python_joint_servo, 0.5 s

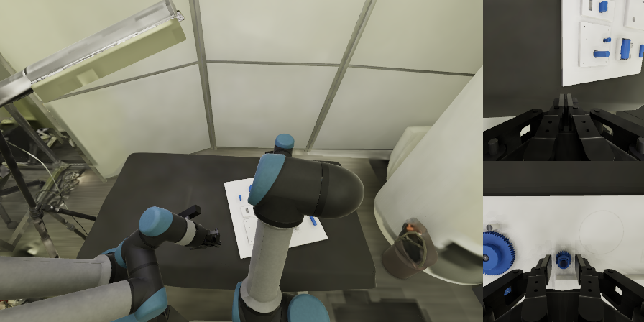R joints -193 -66 110 -134 -90 -25, 574 -245 40, 0 0 -100, 21 -98 0, 30. L joints -244 -122 156 -156 -97 -78, 232 18 153, 12 -52 -85, 19 -83 53, 1. Camera -89 -55 959, 66 -2 -75, -1 -100 2
right.servo_j([-3.372, -1.145, 1.911, -2.336, -1.571, -0.443])
right.gripper.move(0.030)
left.servo_j([-4.251, -2.134, 2.730, -2.716, -1.695, -1.367])
left.gripper.move(0.001)

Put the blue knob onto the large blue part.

right.gripper.move(0.000)
left.gripper.move(0.000)
